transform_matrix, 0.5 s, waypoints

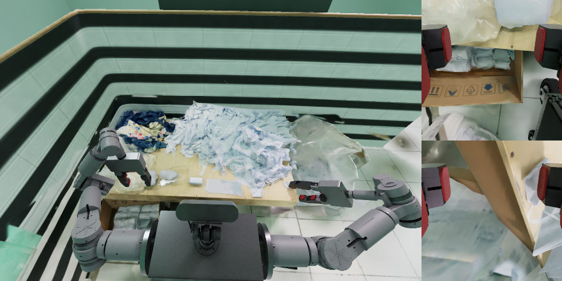R 408 -572 312, 35 59 -73, 38 63 68, 106. L 380 437 434, -1 1 -100, 2 -100 -1, 106. Camera -113 -12 1471, 63 1 -78, 3 -100 1
right matrix: -0.858 0.379 0.348 0.408 0.514 0.626 0.586 -0.572 0.004 0.682 -0.731 0.312; gripper: 0.106
left matrix: 1.000 0.019 -0.007 0.380 0.019 -1.000 0.011 0.437 -0.006 -0.012 -1.000 0.434; gripper: 0.106

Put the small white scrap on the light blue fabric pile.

right matrix: -0.834 0.394 0.387 0.393 0.552 0.587 0.592 -0.591 0.006 0.708 -0.707 0.310
left matrix: 1.000 0.018 -0.008 0.379 0.018 -1.000 0.012 0.435 -0.008 -0.012 -1.000 0.433
